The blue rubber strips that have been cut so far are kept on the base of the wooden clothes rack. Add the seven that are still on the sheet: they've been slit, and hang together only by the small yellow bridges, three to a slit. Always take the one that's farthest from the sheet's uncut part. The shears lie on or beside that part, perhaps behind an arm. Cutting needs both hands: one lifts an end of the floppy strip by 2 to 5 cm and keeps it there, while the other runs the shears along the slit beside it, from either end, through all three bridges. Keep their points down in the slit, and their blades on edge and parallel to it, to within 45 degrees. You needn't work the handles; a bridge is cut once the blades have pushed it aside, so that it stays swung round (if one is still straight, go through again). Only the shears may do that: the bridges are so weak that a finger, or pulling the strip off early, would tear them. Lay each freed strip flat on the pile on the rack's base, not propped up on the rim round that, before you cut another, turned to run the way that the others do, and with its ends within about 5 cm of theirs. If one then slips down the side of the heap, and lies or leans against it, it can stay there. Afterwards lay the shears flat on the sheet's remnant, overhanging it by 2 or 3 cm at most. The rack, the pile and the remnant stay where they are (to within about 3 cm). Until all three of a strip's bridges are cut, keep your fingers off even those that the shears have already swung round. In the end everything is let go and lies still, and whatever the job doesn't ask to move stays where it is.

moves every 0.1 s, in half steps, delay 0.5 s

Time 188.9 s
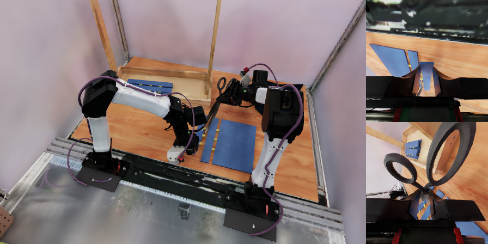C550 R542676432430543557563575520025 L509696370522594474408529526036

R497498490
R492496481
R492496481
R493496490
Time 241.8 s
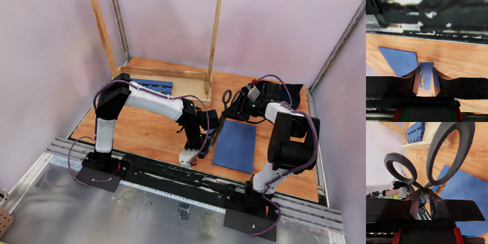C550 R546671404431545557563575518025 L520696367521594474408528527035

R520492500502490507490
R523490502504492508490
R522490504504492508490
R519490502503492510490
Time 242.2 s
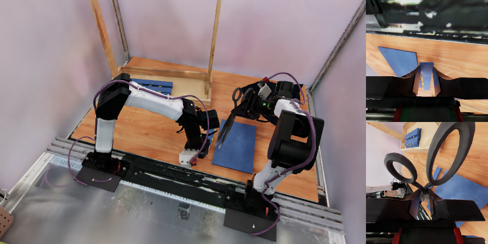C550 R555669404434545560566573517025 L520696367521594474408528527035

R517492500503492510490
R512490501503492510490
R506488502503492510490
R500488503503490510490
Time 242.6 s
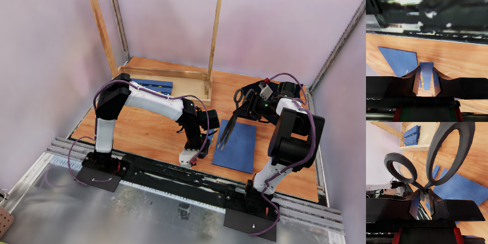C550 R557670404433546559566573518025 L520696367521594474408528527035

R500488503502490511490
R500488503502492511490
R499488502502492511490
R499490502500494510490
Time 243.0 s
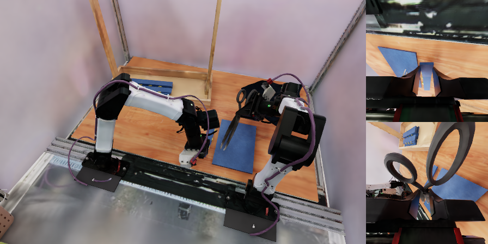C550 R559670403434546559567572518025 L520696367521594474408528527035

R497490498501496508490
R495492496501496506490
R495496496
hold
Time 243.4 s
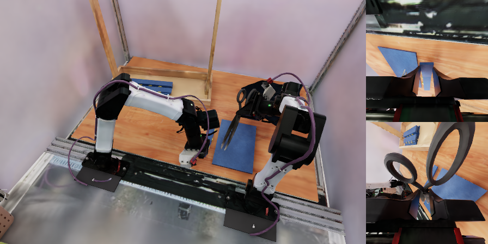C550 R560670404433545558566573519025 L520696367521594474408528527035

hold
hold
hold
L488476509503488500490
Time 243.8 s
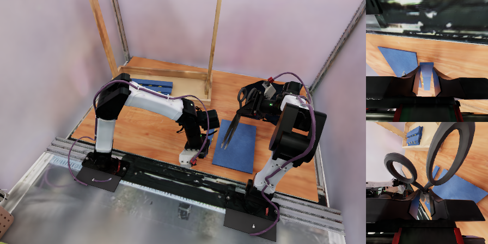C550 R560669404430543557563575521025 L520696367521594474408528527036

L477452518507478500490
R518484496 L454418538513460502490
R534468491497502498490 L431390556519446504490
R534474488486506492490 L413388577524432508490
R522490484475508486490 L402394592526424509490
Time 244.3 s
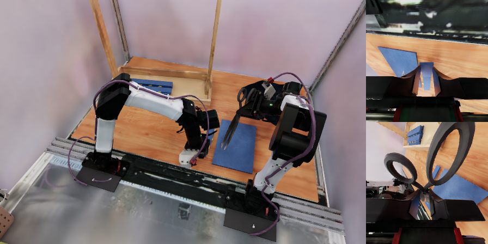C550 R559669403429542557562575522025 L520696367521594474408528527036

R499518474463510483490 L402402602528418509490
R493540470451514479490 L401406603528418509490
R494546471446516472490 L401404603530418507490
R499542474445520469490 L401400603531418505490
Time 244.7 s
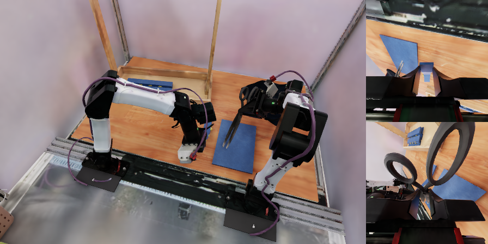C550 R562665404430543558563574521025 L516684371526595483405529515036

R507540478448522466490 L398398604532418507490
R508542476446524465490 L395396604532418507490
R510548473445526464490 L394396603532418507490
R512548474443526463490 L390396600534420505490
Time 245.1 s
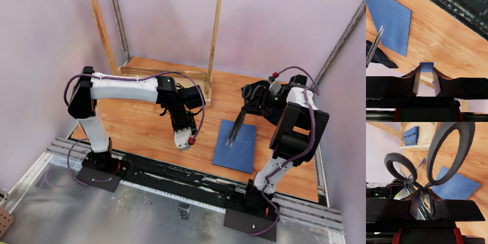C550 R563664403434552554567573512025 L504670384527596503405527484036

R515548474443526463490 L387408608534420508490
R518548473444526461490 L384422616534420511490
R520546470444526461490 L384448626531424515490
R519546467444524458490 L388470631528428519490
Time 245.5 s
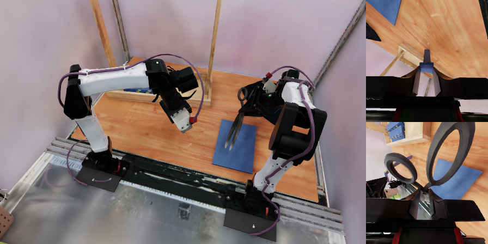C550 R561666401443568546575566495025 L492656398521595523417530453036

R522544464444524458490 L395486634524432521490
R523542462445524457490 L400490635524434521490
R524540458443524455490 L404486636526436519490
R525538456443524455490 L404484636527438518490
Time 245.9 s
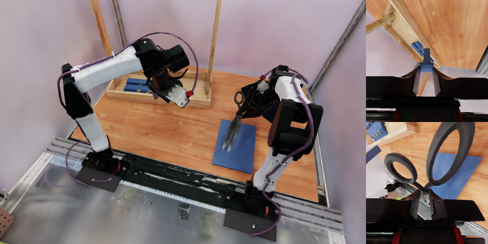C550 R560670400454582534580555477025 L477643413510591541440538429036

R526538455445522454490 L411512616521448518490
R529538451445520454490 L416538597516456519490
R531544448449516455490 L460572567506476515490
R532550447452514457490 L500598550500488510490
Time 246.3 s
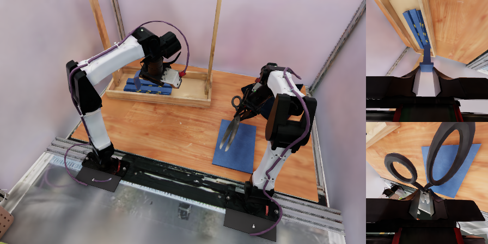C550 R558674399465591520583540462025 L461642433488588546465540415036

R534556448463510463490 L555600543498500503490
R534560451469506467490 L589592544495504496490
R535546453477502470490 L614584545496506489490
R533538452478500473490 L623576542495506486490
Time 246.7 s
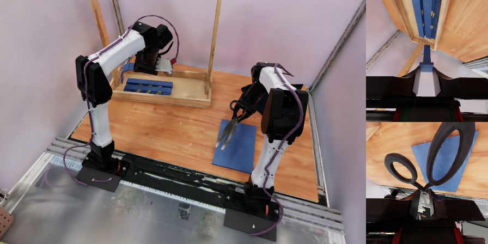C550 R557678400475597505583524449025 L448646449472584545486543411036

R533532452478498473490 L609574544493504482490
R533528449478498473490 L595578543490504483490
R533526449476498475490 L573584542486504482490
R532526447475498474490 L563588539483506482490
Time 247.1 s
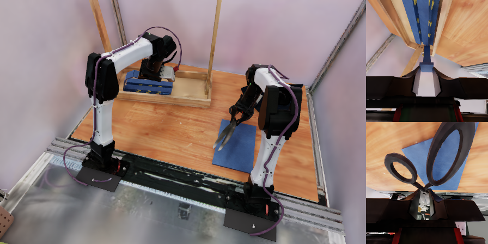C550 R557683399480598498581515443025 L453661454469586540486538408036

R531522451476498475490 L548582536481506486490
R530514460481498478490 L537574535481506488490
R526508472487498480490 L526566532482504491490
R523504482492498484490 L519564522479506494490
